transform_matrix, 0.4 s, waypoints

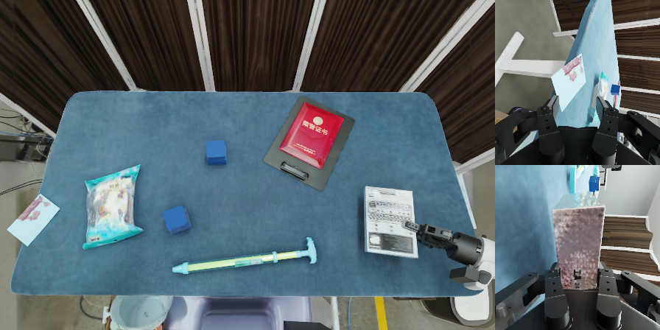R 366 -467 86, 40 88 -25, 5 25 97, 38. L 271 717 78, 59 -66 -46, 29 -36 89, 50. Camera 223 -23 831, 38 1 -92, 5 -100 1
right matrix: -0.914 0.048 0.403 0.366 0.401 0.253 0.880 -0.467 -0.060 0.966 -0.251 0.086; gripper: 0.038
left matrix: 0.752 0.289 0.592 0.271 0.658 -0.361 -0.661 0.717 0.023 0.887 -0.461 0.078; gripper: 0.050

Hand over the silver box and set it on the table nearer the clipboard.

right matrix: -0.914 0.049 0.402 0.366 0.401 0.247 0.882 -0.467 -0.056 0.968 -0.245 0.086; gripper: 0.000
left matrix: 0.761 0.282 0.585 0.275 0.649 -0.335 -0.683 0.719 0.004 0.899 -0.438 0.073
